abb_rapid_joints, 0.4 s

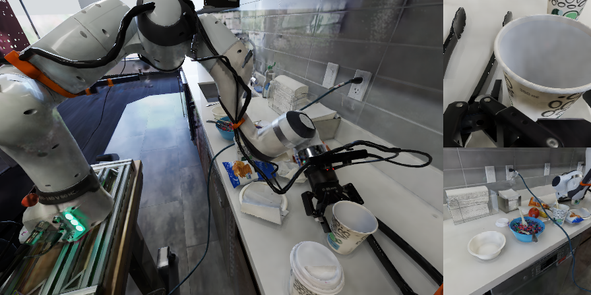R joints 27 61 -38 -91 -39 133 -56, 660 -240 57, -1 -87 -49, -100 1 1, 88. Camera 315 -445 496, 17 81 -55, 97 -23 -3
MoveAbsJ [26.5,61.1,-38.4,-91.3,-39.2,132.6,-55.6], vmax, fine, tool0;
g_MoveTo 87.8;

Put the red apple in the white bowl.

MoveAbsJ [20.8,44.0,-29.0,-98.4,-30.0,135.1,-68.8], vmax, fine, tool0;
g_MoveTo 88.1;
